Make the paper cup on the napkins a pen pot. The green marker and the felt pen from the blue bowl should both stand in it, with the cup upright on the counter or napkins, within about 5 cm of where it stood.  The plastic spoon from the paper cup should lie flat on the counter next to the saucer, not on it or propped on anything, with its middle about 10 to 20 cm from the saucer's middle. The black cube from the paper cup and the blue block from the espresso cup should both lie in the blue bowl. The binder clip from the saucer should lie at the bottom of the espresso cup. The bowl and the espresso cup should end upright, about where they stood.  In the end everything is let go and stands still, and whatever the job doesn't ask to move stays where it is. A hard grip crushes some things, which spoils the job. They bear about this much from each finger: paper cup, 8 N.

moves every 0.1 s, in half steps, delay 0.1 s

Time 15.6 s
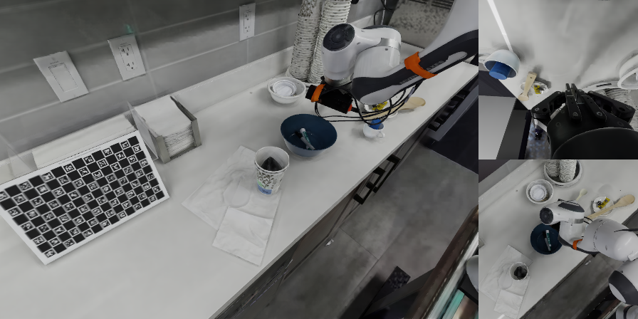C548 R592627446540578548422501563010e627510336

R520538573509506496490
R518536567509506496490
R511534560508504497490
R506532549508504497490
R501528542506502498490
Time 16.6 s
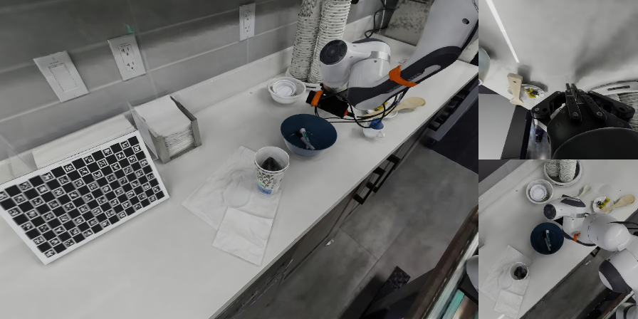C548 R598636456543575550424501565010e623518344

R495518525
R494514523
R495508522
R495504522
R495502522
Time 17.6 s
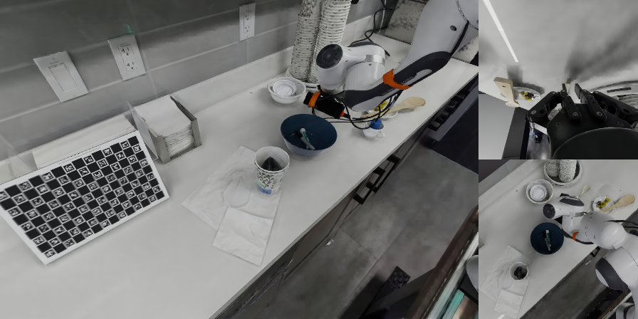C548 R597639460543574551424499565030e622521346

R502496496
R502496496
R502496496
R502496496
R501496497
R501496497
R499496496
R499496496
R499496496
R499496496
R501498494
R501500494
R501502494
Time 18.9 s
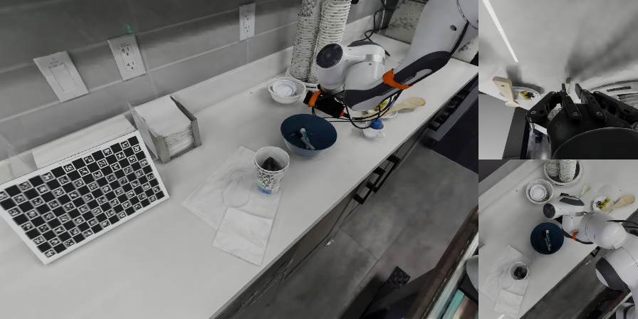C548 R597638460543574551424499565030e622521346

R501502494
R501502494
hold
hold
hold
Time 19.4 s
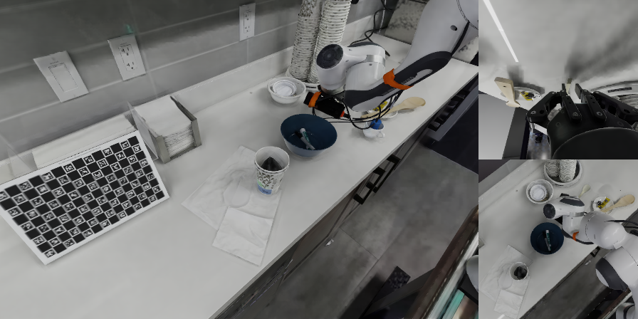C548 R597639459543574551424499565030e622520346

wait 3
R499492498
R496482498
R488460482
R482442466501498497500
R473426434502494496517
R469418406503492493517
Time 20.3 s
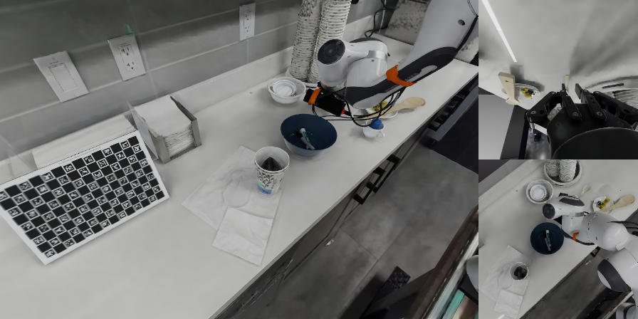C548 R594633457541575552422498563032e624516342

R470424393503490493532
R475434389504490495523
R482444397506492494514
R496460421505496497505
R494464425505496497522
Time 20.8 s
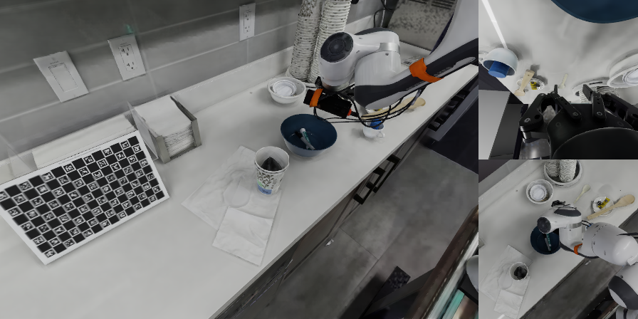C548 R587622441538573557417500556064e628507331

R491464425507496496523
R485460419508494497521
R488464434508496497511
R487468429508496497500
R485472426508494497500
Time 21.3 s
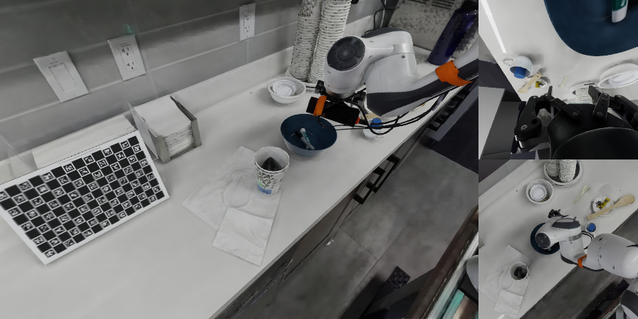C548 R582616426534572561413500549087e633501322

R479476418509492499500
R485480433509494499500
R484482432509494499500
R483486430511494498500
R477488422511492498500
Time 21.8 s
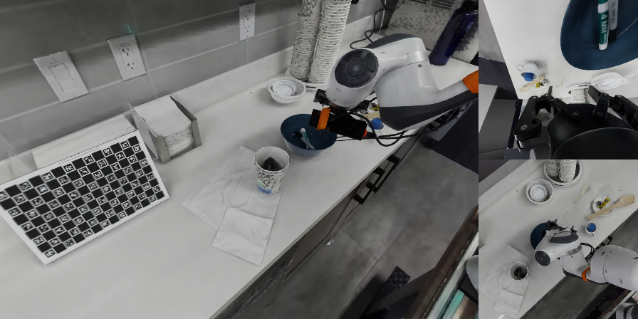C548 R578615413530570565409500542087e636498315

R482490436509494499500
R479490435510492501500
R478488433510492501500
R474490424512490500500
R478488438510494501500
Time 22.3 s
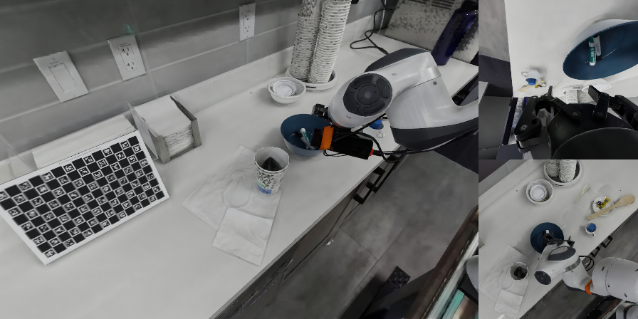C548 R572615397524567570405500532087e639496310

R476488434510492501500
R475488433510492501500
R471488426510490501500
R476488442510492501500
R474488438511492502500
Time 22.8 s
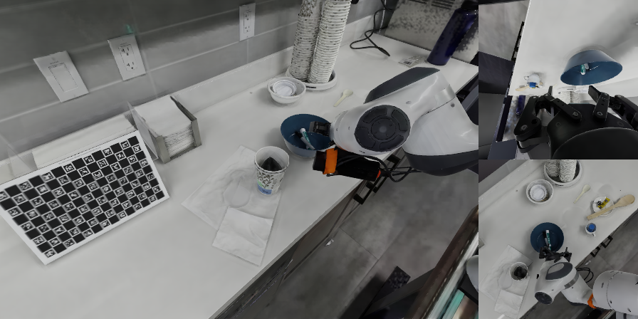C548 R566616383518565574403501523087e641495305

R472488435511492502500
R468488425511490502500
R472488439510492501500
R471488438509492503500
R469488434509492503500
